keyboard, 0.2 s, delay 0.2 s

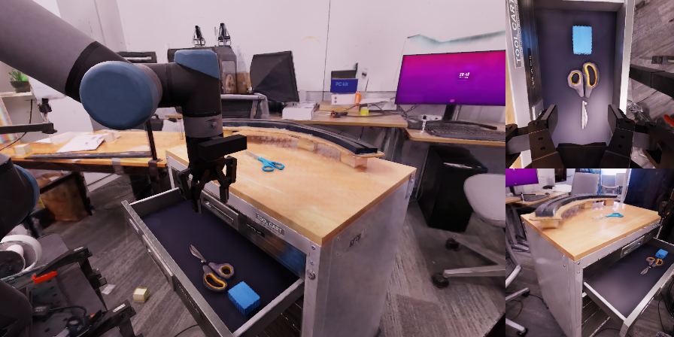R -101 282 481, -1 100 0, -76 -1 -65, 58. Camera 294, -1 39 92, 100 3 0

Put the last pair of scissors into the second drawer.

> d26 r4 w49 x8
